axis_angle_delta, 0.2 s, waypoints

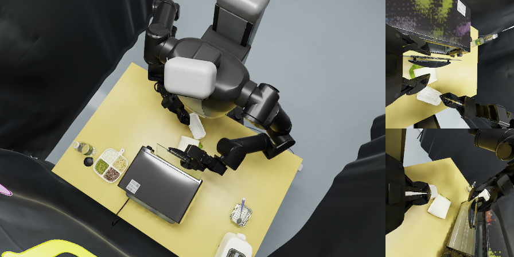R 93 -34 126, 27 76 -60, 76 -54 -35, 0. L 256 51 188, 3 -64 -77, -100 -3 -1, 61. Camera 400 187 1455, -22 -13 -97, -53 85 0

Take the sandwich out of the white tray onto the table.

right position: 0.3 0.3 -0.2; rotation: -0.31 -0.49 0.81 1.7; gripper: 1.3
left position: 0.0 0.5 0.0; rotation: 0.31 0.92 -0.24 0.1; gripper: 6.1
